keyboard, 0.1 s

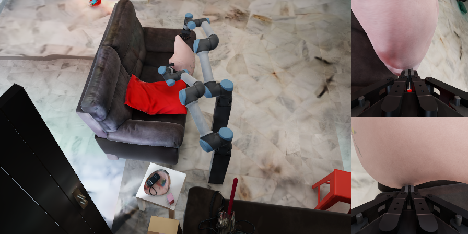R 88 2423 2623, -16 95 -26, -98 -13 13, 1. L 34 2426 2174, 54 70 46, 83 -54 -15, 1. Camera 3057, 0 82 57, 100 0 0

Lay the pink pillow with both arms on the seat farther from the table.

R> a9 f2 w1 i1 j1 x1 L> a9 f3 w1 j1 x1
